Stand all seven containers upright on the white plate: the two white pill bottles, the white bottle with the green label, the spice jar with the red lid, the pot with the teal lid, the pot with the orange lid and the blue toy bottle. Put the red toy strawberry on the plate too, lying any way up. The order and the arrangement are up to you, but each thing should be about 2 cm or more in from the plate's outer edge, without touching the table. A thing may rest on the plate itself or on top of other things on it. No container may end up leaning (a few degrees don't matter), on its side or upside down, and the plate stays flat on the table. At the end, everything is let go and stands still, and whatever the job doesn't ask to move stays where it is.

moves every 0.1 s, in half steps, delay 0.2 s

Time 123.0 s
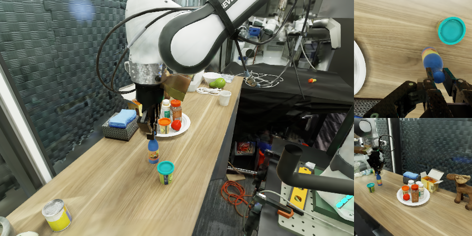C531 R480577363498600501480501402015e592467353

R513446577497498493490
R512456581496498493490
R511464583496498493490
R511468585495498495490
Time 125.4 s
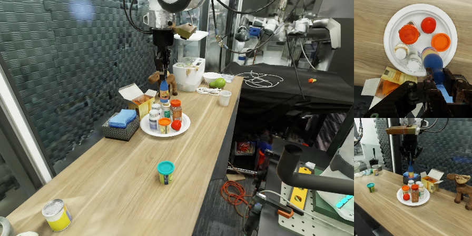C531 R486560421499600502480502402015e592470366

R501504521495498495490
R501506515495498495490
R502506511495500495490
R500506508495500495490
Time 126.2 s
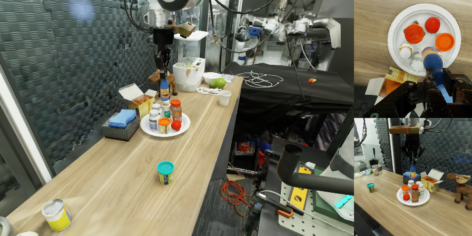C531 R486560424500600501480501402015e590471368

hold
hold
R499498496
R501498496
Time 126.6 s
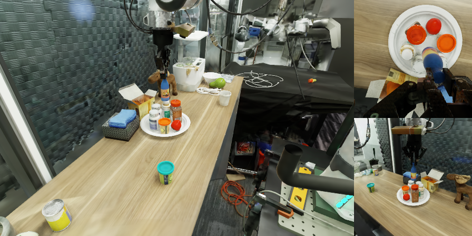C531 R485560425501600499480499402015e589472369

hold
hold
R504500501
R504500501
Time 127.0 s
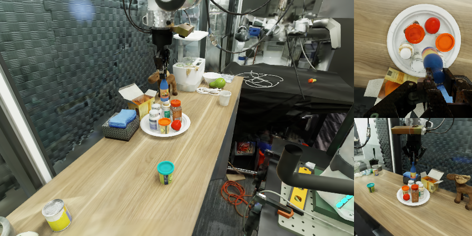C531 R485561425501600499480499402015e589472369

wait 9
R502528499
R502558499
R502584500
R495600503
R490600506
R488590507
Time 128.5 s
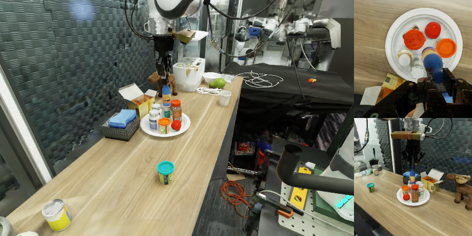C531 R487569423503600499481499402015e589473370

R488576509503502505490
R487550511503502505490
R487540511503504505490
R485534511503504505490
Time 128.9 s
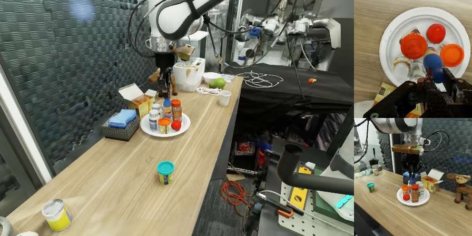C531 R488581423503600498482499402015e587475372

R485534511503504505490
R487534511503504505490
R487532511503504505490
R487530511503504505490
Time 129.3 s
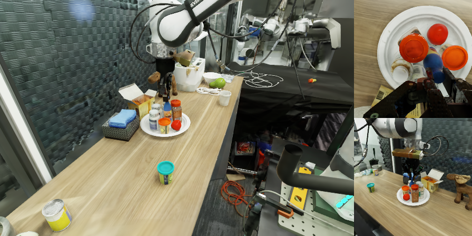C531 R488584423503600499482499402015e586475373

R487530511503504505490
R487530511
R487524513
R487518513
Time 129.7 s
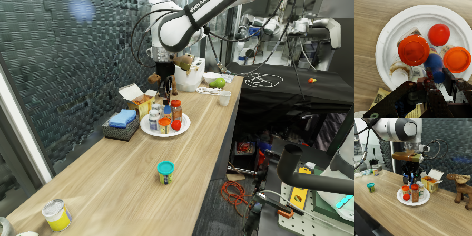C531 R488587423502600499482499402015e585476373

R487512513
R485510511
R485510511
R488510509
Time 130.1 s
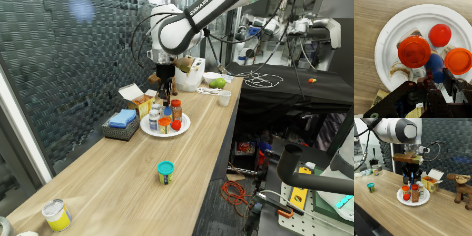C531 R487589423501600499481499402015e585477374

R492508506
R493504503
R496500501
R496496499
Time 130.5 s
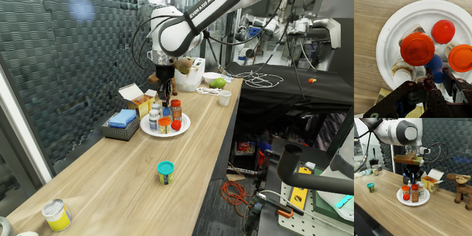C531 R487590424500600500480500402015e584477374

R496496499
R496496499
hold
hold
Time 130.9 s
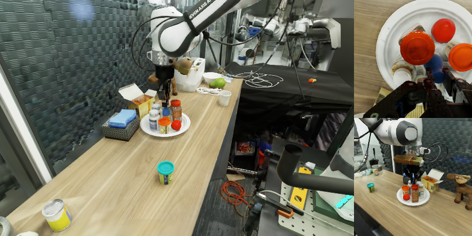C531 R486590424500600500480500402015e584477374

hold
hold
R502500500499500498518
R502500499499500498518
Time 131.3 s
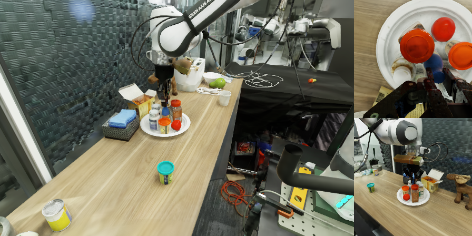C531 R486590424500600500480500402015e584477374

R502500499499500498518
R502500499499500498511
R504500499
hold
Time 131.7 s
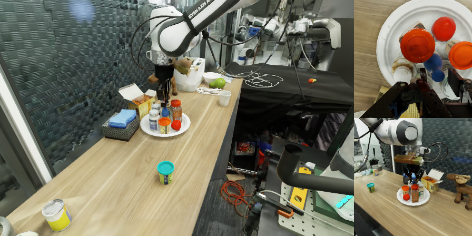C531 R486590425500600500480500402033e584477374

hold
hold
hold
hold
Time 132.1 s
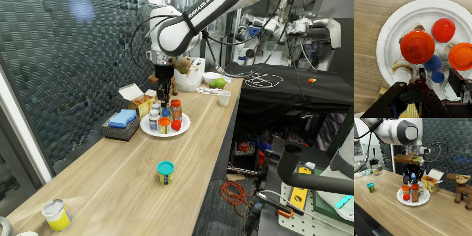C531 R486590424501600500480500402033e584477374

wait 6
R500482498
R500466498
R502450476
R503442451
R506452421
R511466402
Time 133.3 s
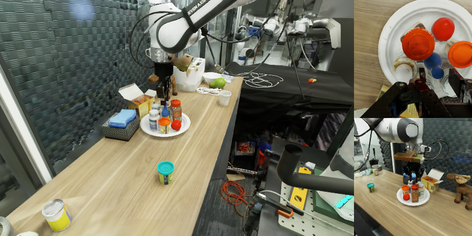C531 R485585423501600500481500402033e585476372

R518486391498500501540
R524498389498502501540
R526506391500502502540
R523510394499502504536
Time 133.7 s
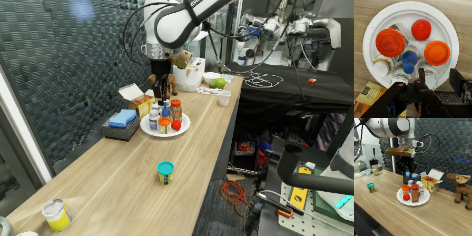C531 R485583411503600500481500402044e586473368

R519514395501502506527
R516514397500502508518
R516516397500504508509
R518516399501504506500
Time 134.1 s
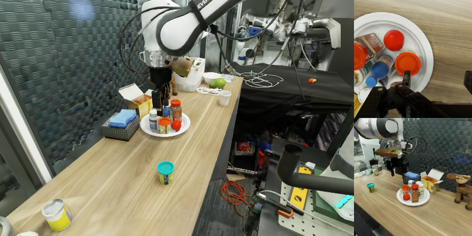C531 R486585396504600500482500402080e588471363

R518516399501504506500
R517514401500502508500
R515514401500502508500
R517514401500502508500
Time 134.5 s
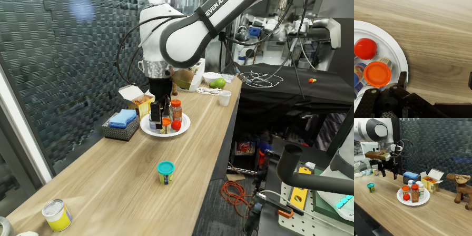C531 R487589381504600499481500402080e589469359

R517514401501502506500
R517514403501502506500
R515514409501502506500
R515512421503502507500
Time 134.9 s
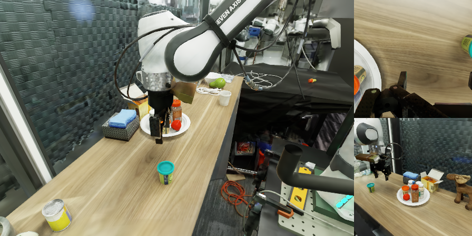C531 R488592365504600499481500402080e589469356

R513508435503502507500
R512502460503502507500
R511500470503502507500
R510500476502502509500
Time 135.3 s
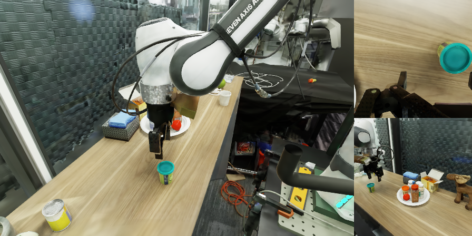C531 R489595356504600499481499402080e588468354

R510500474502502509500
R510500474503500507500
R510498474503500507500
R510496476503500507500
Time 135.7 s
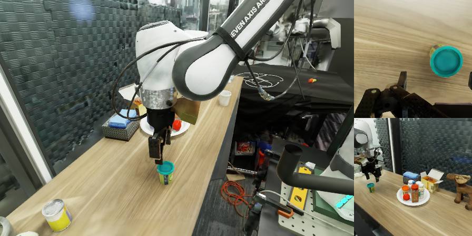C531 R489596353504600498481499402080e588468353

R507498477503502507500
R509498478503502507500
R508496483503500507500
R507496489503500507500
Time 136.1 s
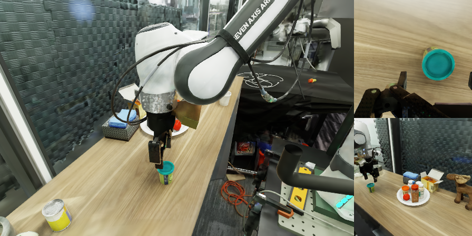C531 R489596349504600499480499402080e588468352

R507496496503500507500
R507496497503500507500
R507496497503500507500
R507494496503502507500
R507494496503502507500
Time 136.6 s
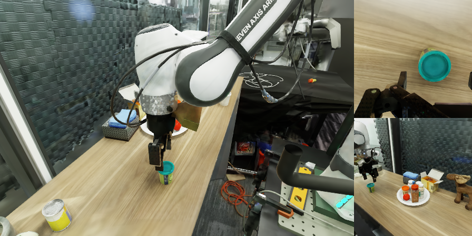C531 R489596349503600499481499402080e588468352

R507494497
R506494501
R503496503
hold
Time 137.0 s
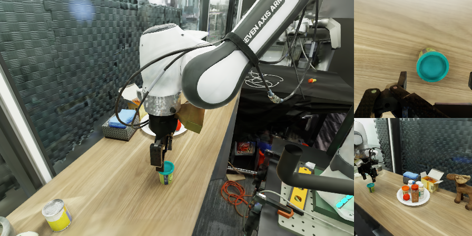C531 R490596348500600500480500402080e590467351

hold
R498504501
R498504501
R496504499
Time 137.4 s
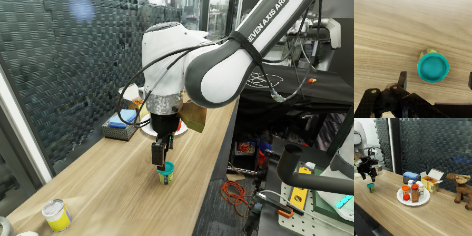C531 R491595348500600500480500402080e591467351

R496504499
R496504499
R496504499
R496504499
R496504499
R496502499
hold
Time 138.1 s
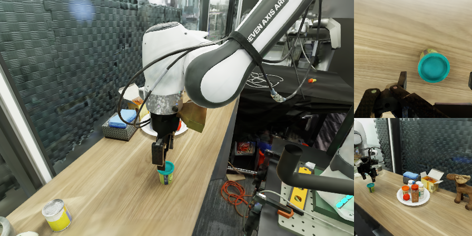C531 R491595348500600500480500402080e591467351

hold
R496498501
hold
hold
hold
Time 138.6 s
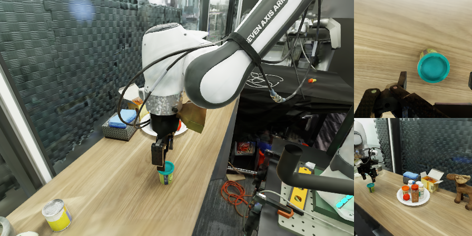C531 R490596348500600500480500402080e590467351

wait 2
R502516500
R502530500
R501538502
R500532502
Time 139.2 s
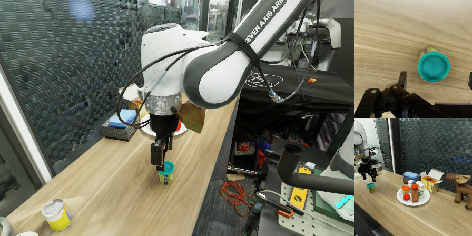C531 R490597348501600500481500402080e589468352

R500528502
R500524502
R499520504
R499520504
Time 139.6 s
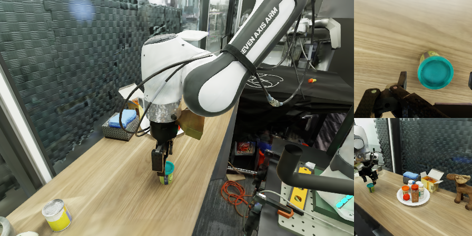C531 R490601348501600499481500402080e587469353

R501522504
R501522504
R501518504
R501512504
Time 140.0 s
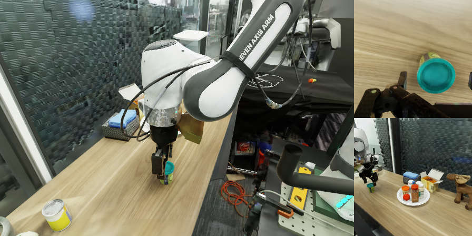C531 R490604348501600499481499402080e585470353

R501508504
R501504504
R501502506
R501502504
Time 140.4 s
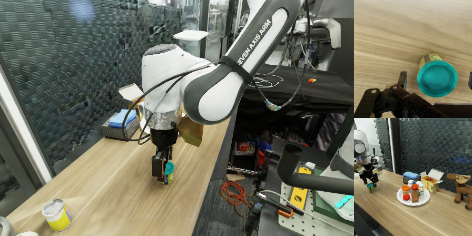C531 R490606348501600499481499402080e584471354

hold
R505502497
R505500495
R505500497500498498460
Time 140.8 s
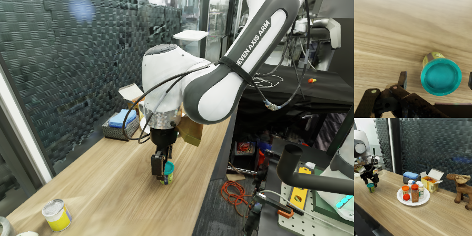C531 R490606349500600500480500402080e584471354

R504498501500498498460
R501498502500500500460
R501498502500500500460
R502498500500500500460
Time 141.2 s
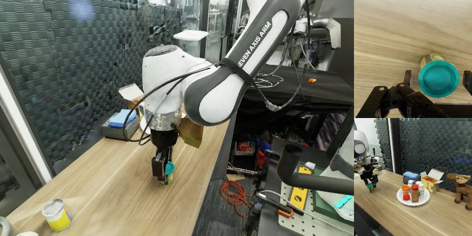C531 R490606348500600500480500402059e584471353

R502498500500498500460
R502498500500498500460
R502498500500500500460
hold
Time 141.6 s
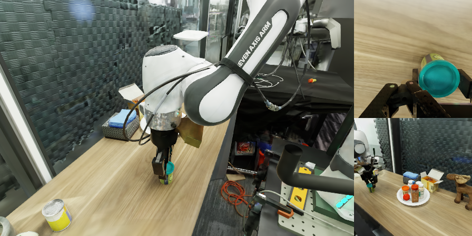C531 R490606348500600500480500402051e584471353

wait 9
R500480500
R500464502
R500436508
R504418511
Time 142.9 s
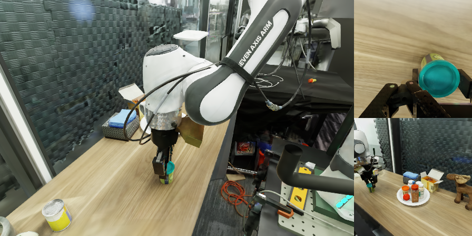C531 R489604349499600501480500402051e586469352

R504408526
R503408538497502495490
R500420553497508495490
R497434565495514495490
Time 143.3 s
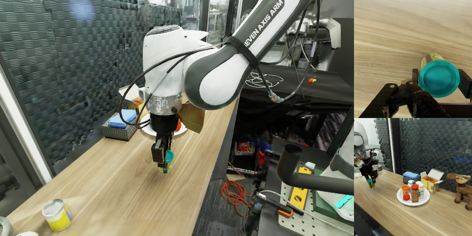C531 R490591353499600502479501402051e592466351

R495454575495518495490
R491466582495520495490
R490480586495522497490
R488486587493522496490
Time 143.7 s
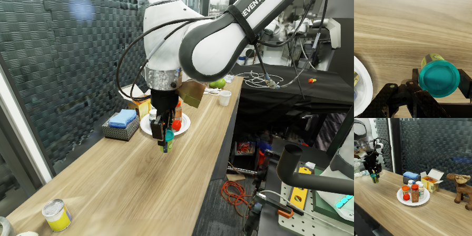C531 R489584366499600502470502405051e596465352

R486494587493522496490
R484500587493522496490
R480508586493524496490
R480512586493524494490
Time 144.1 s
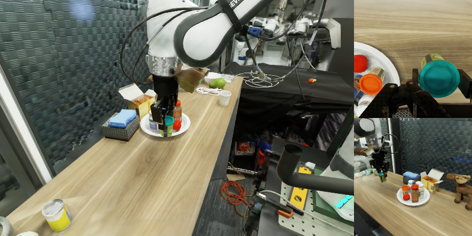C531 R489582378498600503461502408051e596465354

R477514587493526494490
R475516587493526494490
R476516585493526496490
R476516575493522496490
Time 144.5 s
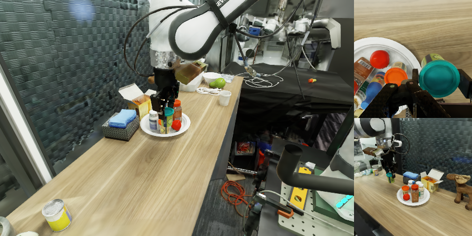C531 R488582394499600502450501413051e593467359

R479514563493520496490
R481512539493514494490
R483512529493510494490
R482512524495508497490
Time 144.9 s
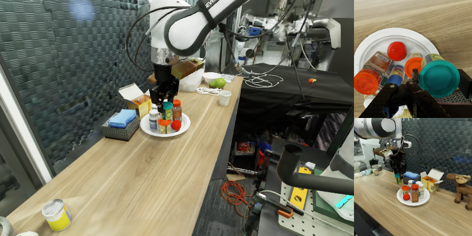C531 R488583403499600502444501417051e591469362

R484512525495506497490
R486512525495506497490
R488512524495506497490
R488512524495504495490
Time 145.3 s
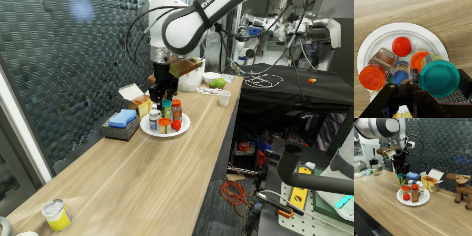C531 R487583407498600502442501418051e589470364

R489512522495504495490
R489512522495502495490
R490512516495502495490
R491514512495500495490
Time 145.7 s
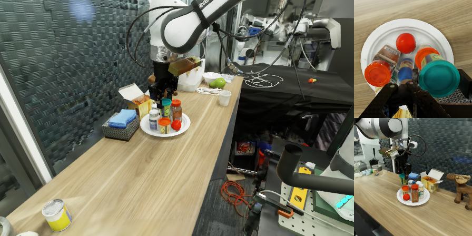C531 R486583409499600502441501419051e589471365

R492512508495500495490
R492512506495500497490
R492512506495500497490
R492512506495500497490
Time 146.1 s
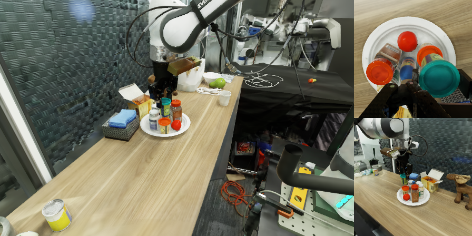C531 R486583410499600502441501420051e588471366

R491510504
R492508500
R494504499
R497500495
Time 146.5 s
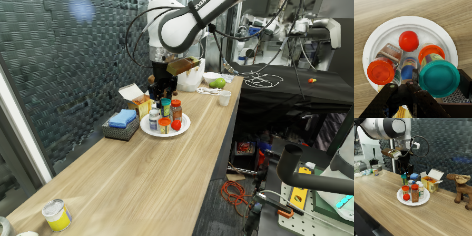C531 R485584411501600500441500420051e587472367

R499498494
R501496494
R501498496
R502498499
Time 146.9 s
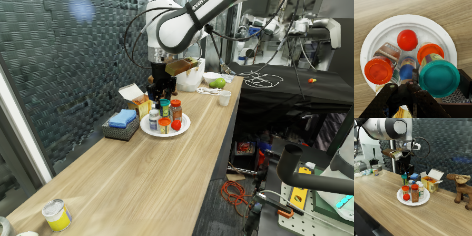C531 R485585411500600499441499419051e586473367

R504498499
R504498499
R504498499
R504498499
R502498499
R502498499
R502498499
R504498499
R504498499
R504500499
R504500499
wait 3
